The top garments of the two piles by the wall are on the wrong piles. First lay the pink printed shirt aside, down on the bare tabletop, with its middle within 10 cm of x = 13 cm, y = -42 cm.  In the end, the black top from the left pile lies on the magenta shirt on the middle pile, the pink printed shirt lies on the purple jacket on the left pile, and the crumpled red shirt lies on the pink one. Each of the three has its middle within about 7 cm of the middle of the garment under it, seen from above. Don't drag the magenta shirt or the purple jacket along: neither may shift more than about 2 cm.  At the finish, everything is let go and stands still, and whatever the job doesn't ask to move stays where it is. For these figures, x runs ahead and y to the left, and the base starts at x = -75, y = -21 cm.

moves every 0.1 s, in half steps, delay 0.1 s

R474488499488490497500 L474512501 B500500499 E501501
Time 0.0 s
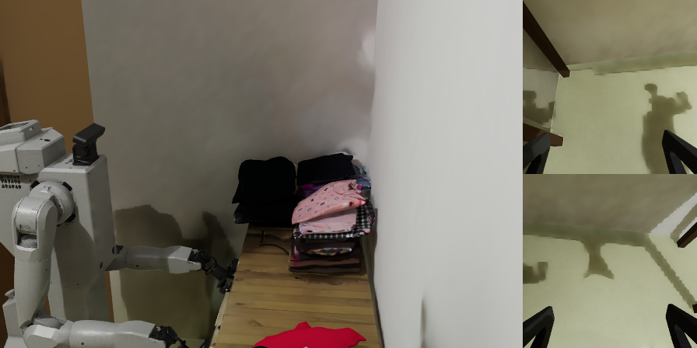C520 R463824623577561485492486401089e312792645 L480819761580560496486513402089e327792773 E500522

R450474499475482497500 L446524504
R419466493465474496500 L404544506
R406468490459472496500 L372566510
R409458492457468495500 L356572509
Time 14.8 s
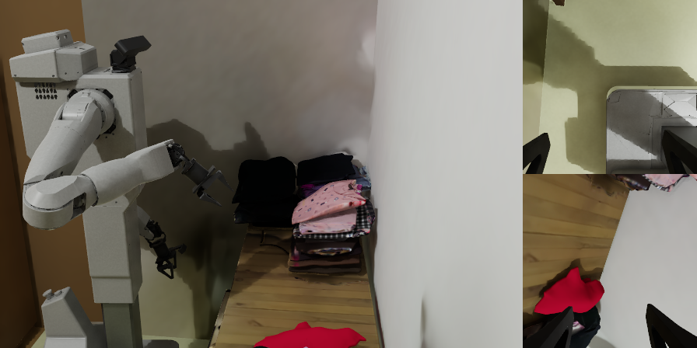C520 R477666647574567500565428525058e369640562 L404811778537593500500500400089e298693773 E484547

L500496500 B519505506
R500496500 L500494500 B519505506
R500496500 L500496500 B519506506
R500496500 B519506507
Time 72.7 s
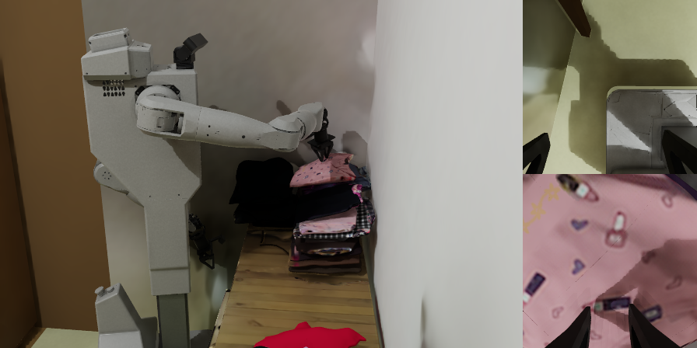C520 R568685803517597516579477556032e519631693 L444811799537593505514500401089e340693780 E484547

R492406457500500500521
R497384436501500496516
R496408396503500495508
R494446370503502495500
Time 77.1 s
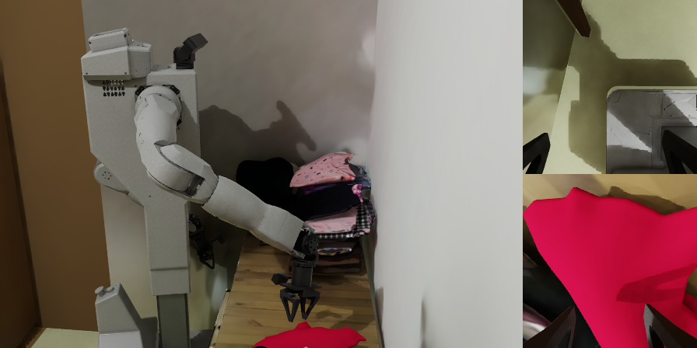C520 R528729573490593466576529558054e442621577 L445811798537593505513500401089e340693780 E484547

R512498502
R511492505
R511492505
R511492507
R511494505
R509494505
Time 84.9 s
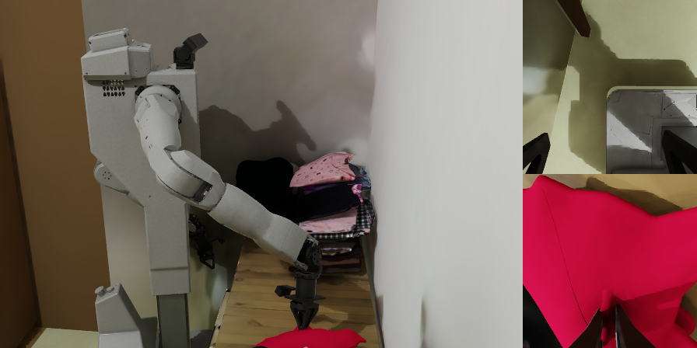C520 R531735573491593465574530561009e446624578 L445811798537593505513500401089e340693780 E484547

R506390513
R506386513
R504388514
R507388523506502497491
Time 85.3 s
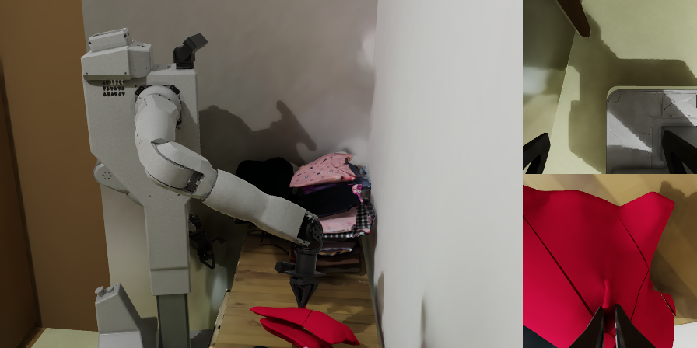C520 R531715577491593465574530560009e440618576 L445811798537593505513500401089e340693780 E484547

R512388531509504495491
R518380540517508490491
R521376550524512487491
R522372554526514484491
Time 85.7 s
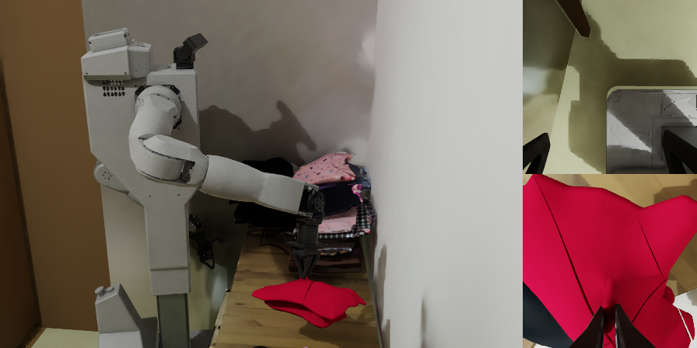C520 R534694587494597478578518560009e436614575 L445811798537593505513500401089e340693780 E484547

R522374554524514485491
R522378559526512484491
R523382565528512484491
R525390577528512484491e498476500
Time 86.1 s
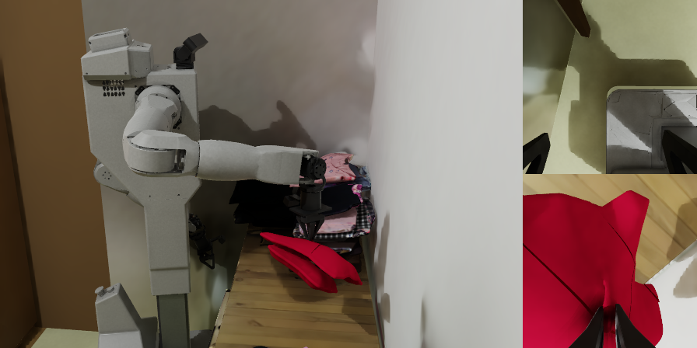C520 R538675598501600495584502554009e433611574 L445811798537593505513500401089e340693780 E484547

R526396587528512484491e504478501
R522412612525512490491
R518428631522508495491
R524442632510500497491
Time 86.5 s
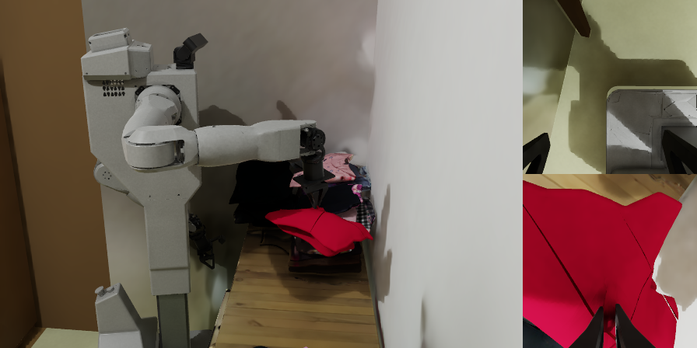C520 R543655617510599512589485543009e436609575 L445811798537593505513500401089e340693780 E484547

R529450635
R528458640
R528468641
R526478642
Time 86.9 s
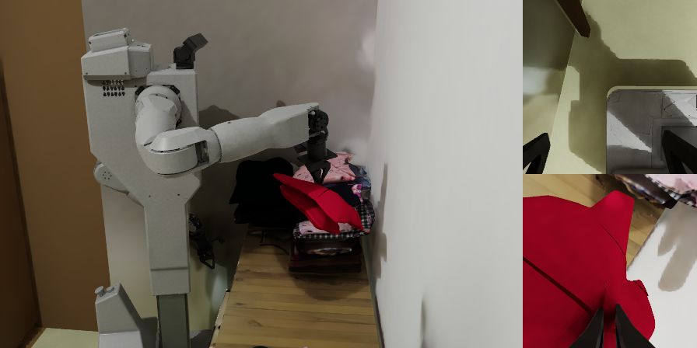C520 R547650640510599514589485543009e449613578 L445811798537593505513500401089e340693780 E484547

R524480642
R522480642e603536556
R524480642e604532564
R523488646
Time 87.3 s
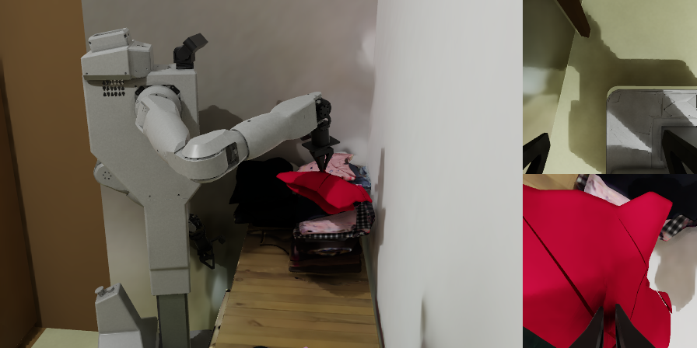C520 R553647665512598514589483543009e468619587 L445811798537593505513500401089e340693780 E484547

R519496653e608512580
R524482660e610500590
R529472662e608488596
R531468663e606480604
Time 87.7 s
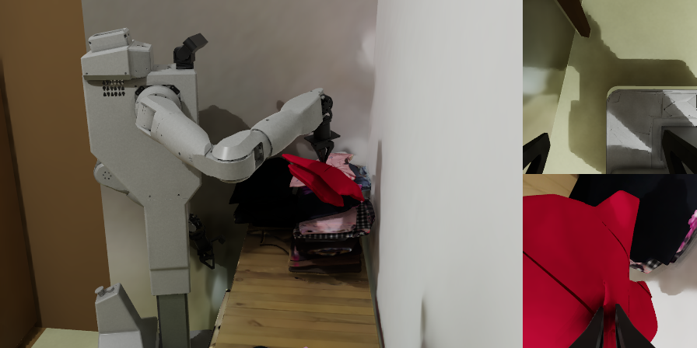C520 R555649690509599514589485544009e486622600 L445811798537593505513500401089e340693780 E484547

R529472666e602474611
R528474670e600468619
R528474674e594462626
R529472678e590456635
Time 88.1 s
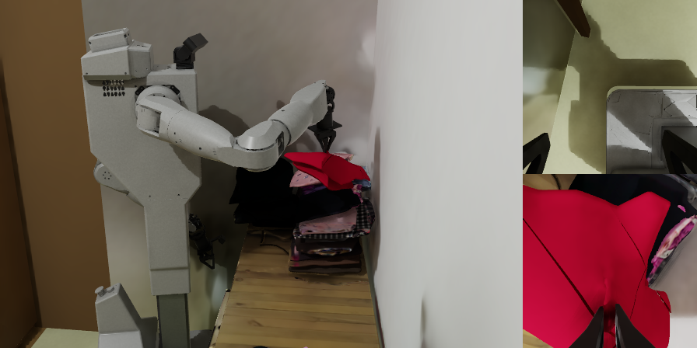C520 R560647715509599514589485544009e501620617 L445811798537593505513500401089e340693780 E484547

R530472682e583454644
R530470688e576450653
R531470692e569450662
R529472696e560450671
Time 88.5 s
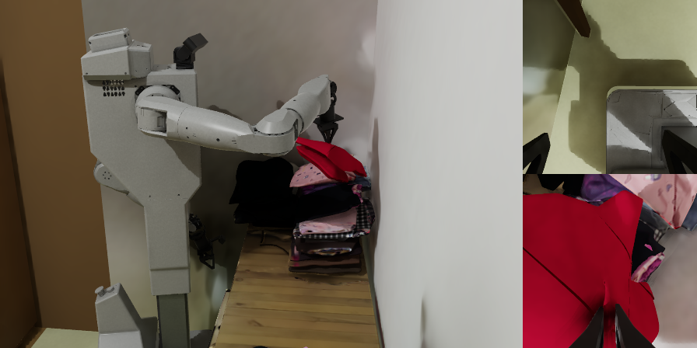C520 R565647739510599513588485544009e513615636 L445811799537593505513500401089e340693780 E484547

R529474704e554450682
R529474710e543450694
R528474716e533452705
R529472722e522452717
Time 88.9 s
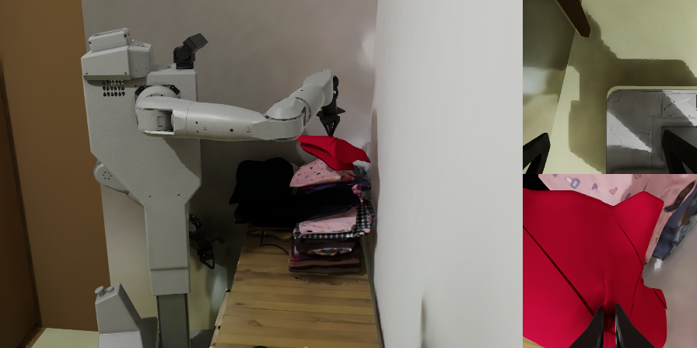C520 R569646762510599514588485545009e520610657 L445811799537593505513500401089e340693780 E484547

R530474726e510454729
R529482718e497462725
R526490712e487468722
R519516681e482486688
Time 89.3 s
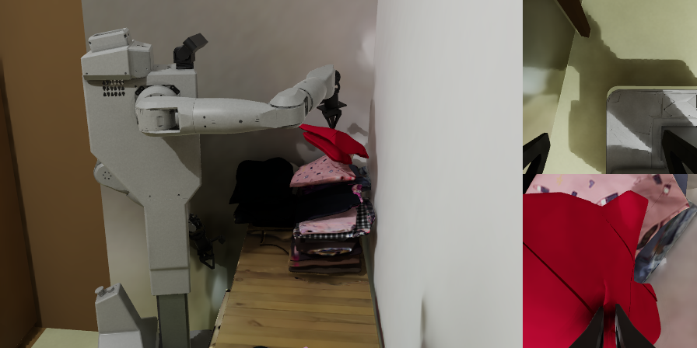C520 R574645784510599514588485544009e522607679 L445811799537593505513500401089e340693780 E484547

R511540652e480504656
R499556611e483516609
R486566571e489526564
R470554530
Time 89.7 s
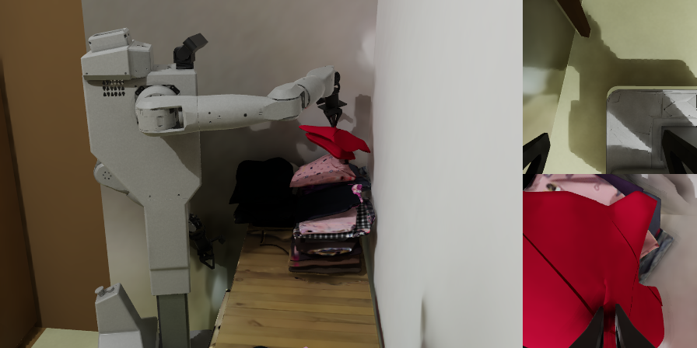C520 R576653806513598514588482545009e521608699 L445811799537593505513500401089e340693780 E484547

R470538502
R481528495
R479526493
R479526495
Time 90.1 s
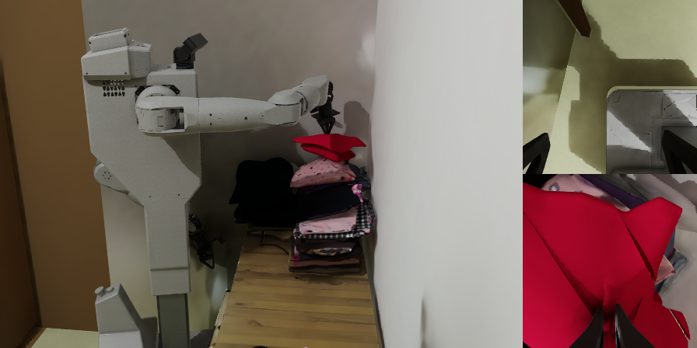C520 R571660808513598515587482545009e521612701 L444811799537593505514500401089e340693780 E484547

R479528497
R481530496
R483530496
R489520495
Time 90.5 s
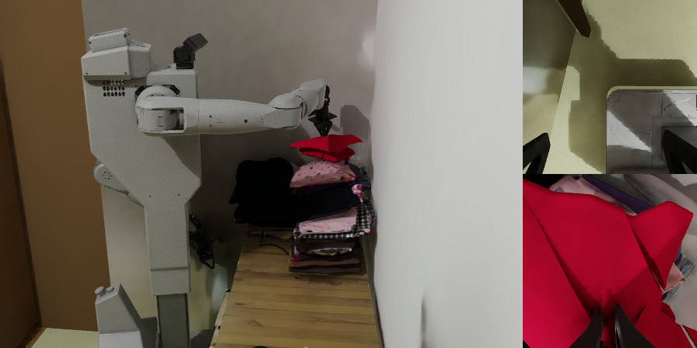C520 R568665809513598516587481545009e521615700 L444811799537593505514500401089e340693780 E484547

R493510493
R497504492
R497504492
R499502492
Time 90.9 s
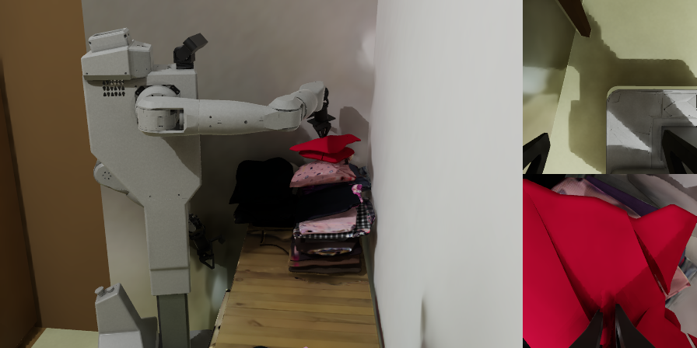C520 R567665809513598516587481545009e521616700 L444811799537593505514500401089e340693780 E484547

R499502492
R497502494
R497502494
R499502496
hold
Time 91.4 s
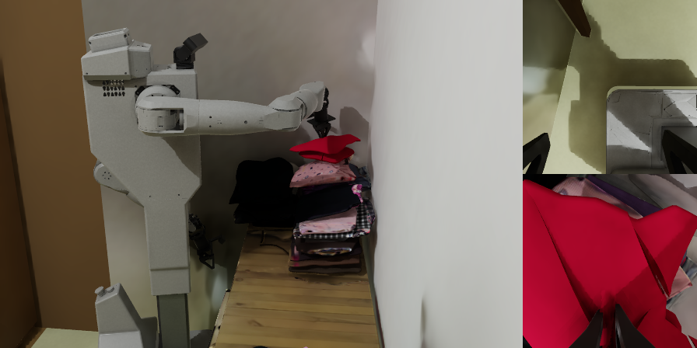C520 R567666808512598515587482545009e521616699 L444811799537593505514500401089e340693780 E484547

hold
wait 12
R500496500
hold
R500496500500500498523
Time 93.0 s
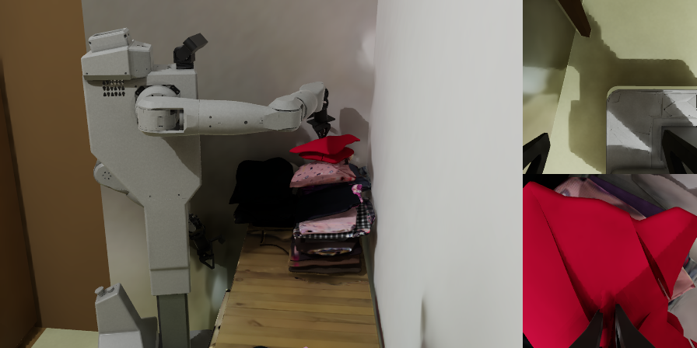C520 R567666808512598515587483546009e521617699 L444811799537593505514500401089e340693780 E484547

R500496500500500498523
R502496498500502500518
R504494499
R504492499
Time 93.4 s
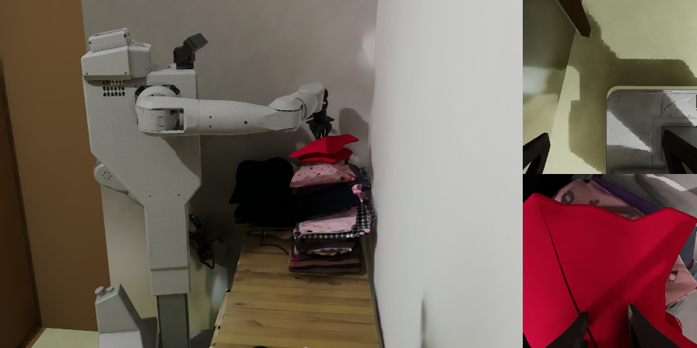C520 R565667808511598515588484545030e521617699 L444811799537593505514500401089e340693780 E484547

R504492501
R504492501
R500464500502500498508
R496436499502500498508
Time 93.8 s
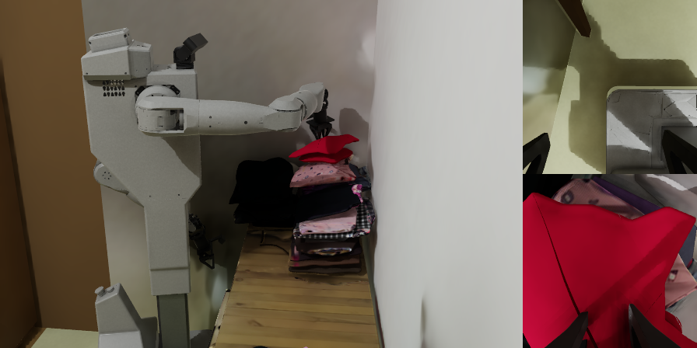C520 R566667808511598515588484545032e521616699 L444811799537593505514500401089e340693780 E484547

R488396487500500498520
R482364484502498498517
R471382449503498494511
R460416413505498489500
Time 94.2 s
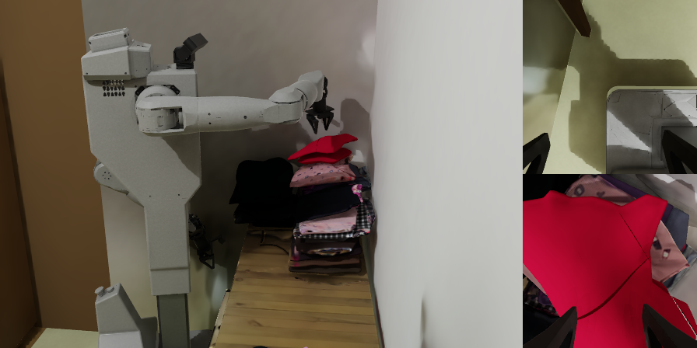C520 R563647803513598514588482545053e522607691 L444811799537593505514500401089e340693780 E484547

R453462377503498492500e506468352
R450494355501500494500e496482337
R445492348501500492500e487486330
R438488341503498490500e476488324
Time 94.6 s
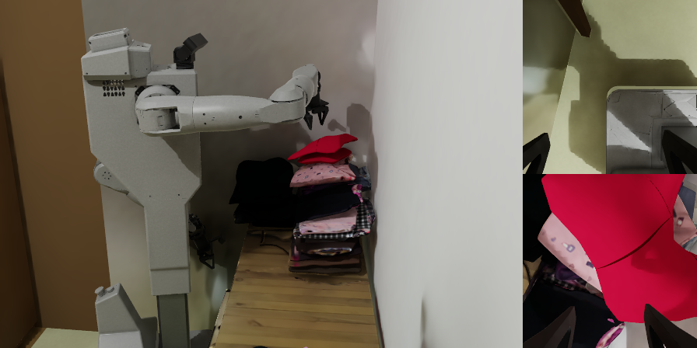C520 R556645785515598514587480544054e522603673 L444811799537593505514500401089e340693780 E484547

R435486333503498490500e463488315
R431488322505498489500e449492307
R426490312505500489500e434496299
R421492303502500488500e419500293
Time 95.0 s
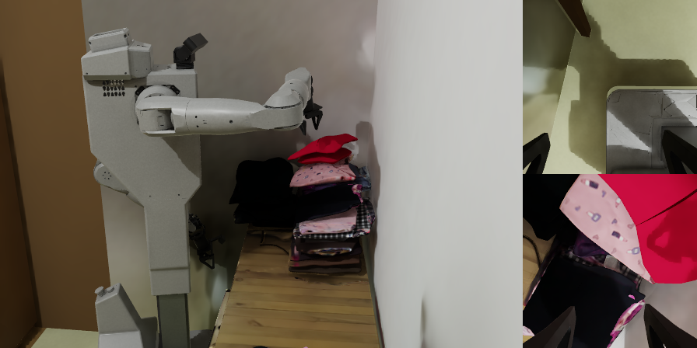C520 R548645762519597515586476545054e518603648 L444811799537593505514500401089e340693780 E484547

R415494294502500488500e400504286
R412492284504500485500e381506278
R409492274504500485500e358510273
R403492265504500483500e333514266
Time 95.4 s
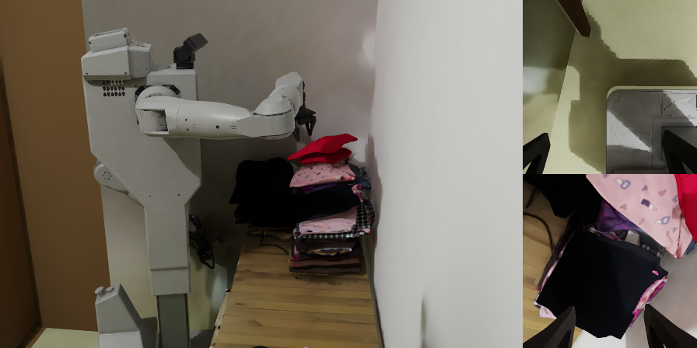C520 R541646742521596516586474544054e509604628 L444811799537593505514500401089e340693780 E484547

R398492254504498483500e304518260
R390492242504498483500e273522256
R387494237504500483500e248526262
R383494233504500481500e220528268
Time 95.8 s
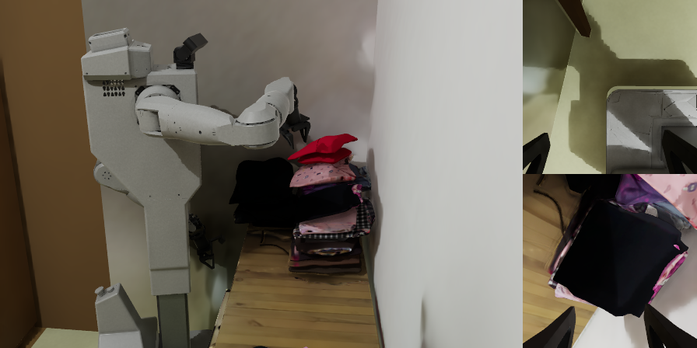C520 R535646723525596516585471544054e497605610 L444811799537593505514500401089e340693780 E484547

R385494245504500483500e214528285
R386496255504500483500e209528302
R391496281502500486500e226526327
R399496304502500486500e246522353
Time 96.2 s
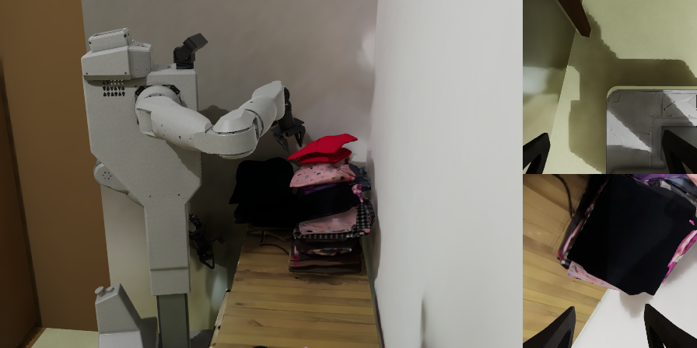C520 R529646706528595517584467544054e480607595 L444811799537593505514500401089e340693780 E484547

R411496338502500488500e280518381
R424496371501500490500e316514406
R438494401501500492500e353510429
R454494432501498494500e393506452
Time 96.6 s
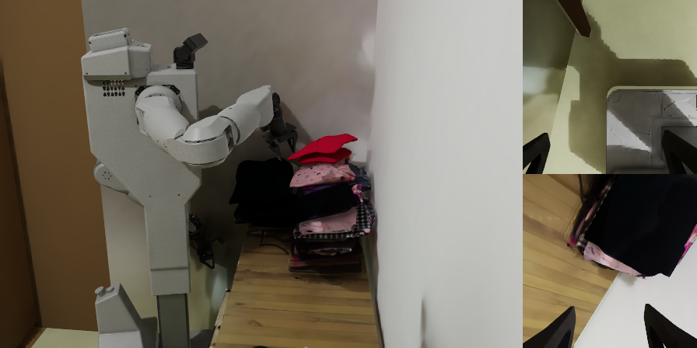C520 R522646690531594517583465543054e463609584 L444811799537593505514500401089e340693780 E484547

R470494460e431502471
R488494485
R499492508
R502490512
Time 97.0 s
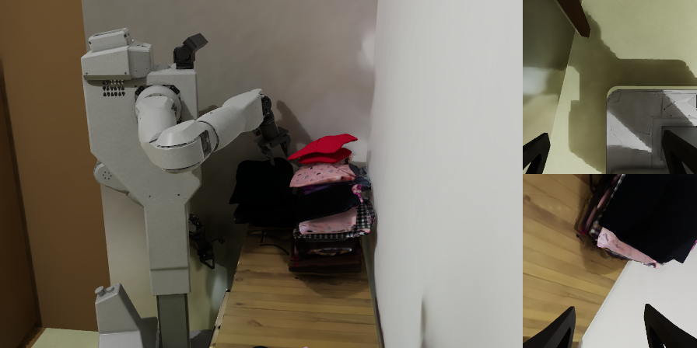C520 R518646683532593517583464542054e451610579 L445811798537593505513500401089e340693780 E484547

R499490510
R499490510
R501490510
R501492508
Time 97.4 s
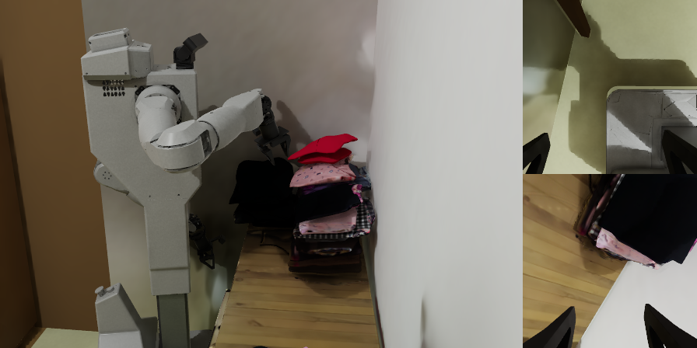C520 R518646684532593517583463543054e452610579 L445811798537593505513500401089e340693780 E484547

R499494504
R498494502
R500496500
hold
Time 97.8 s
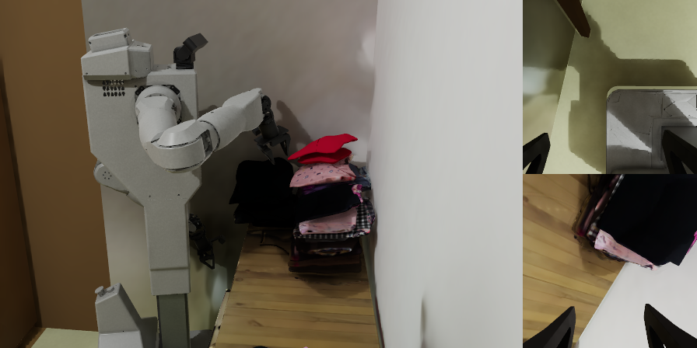C520 R518646684533593518582463543054e452610579 L445811798537593505513500401089e340693780 E484547

hold
hold
hold
hold
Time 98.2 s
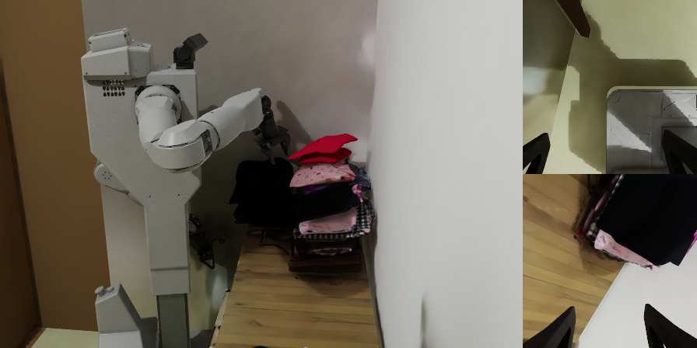C520 R518646684533593518582463543054e452610579 L445811798537593505513500401089e340693780 E484547

hold
hold
hold
hold
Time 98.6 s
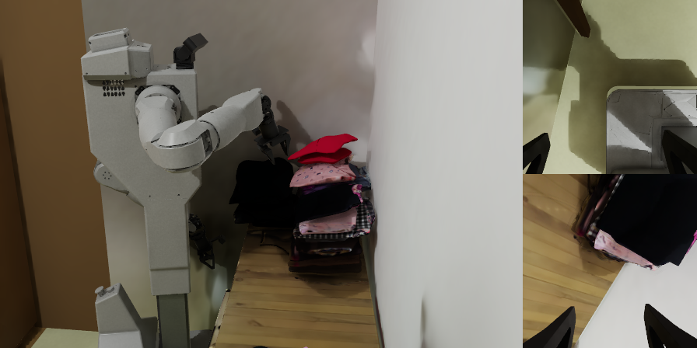C520 R518646684533593518582463543054e452610579 L445811798537593505513500401089e340693780 E484547

hold
R500496500
hold
hold
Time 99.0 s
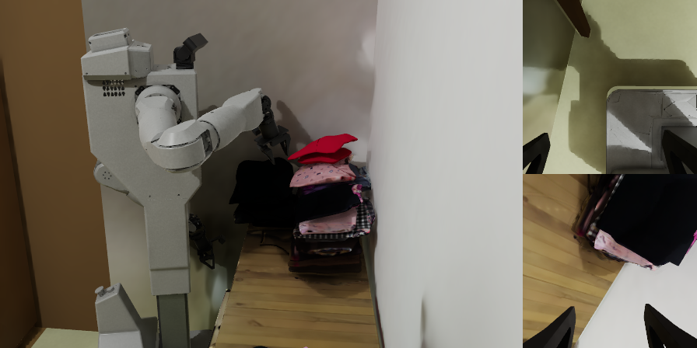C520 R518646684533593518582463543054e452610579 L445811798537593505513500401089e340693780 E484547

done
